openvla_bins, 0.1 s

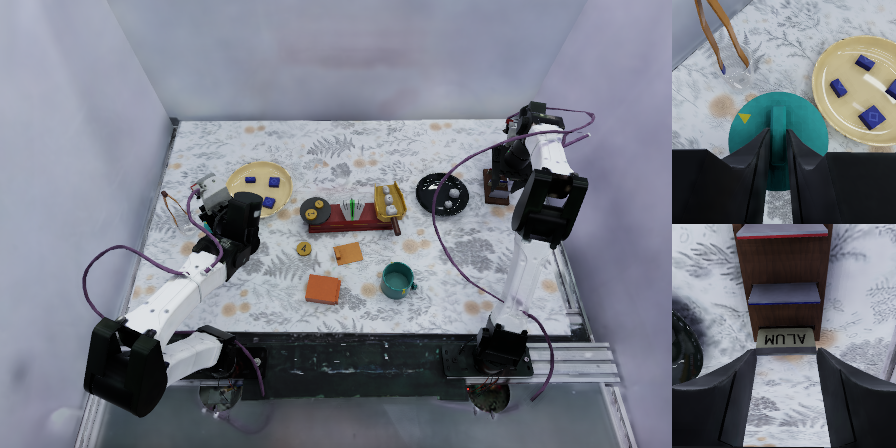R 468 -106 1099, 5 32 95, 99 12 -9, 49. L -277 -15 933, -57 -43 70, 78 -55 30, 12. Camera 968, -2 -50 -87

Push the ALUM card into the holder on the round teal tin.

118 136 123 128 133 138 14 128 128 128 128 128 128 0
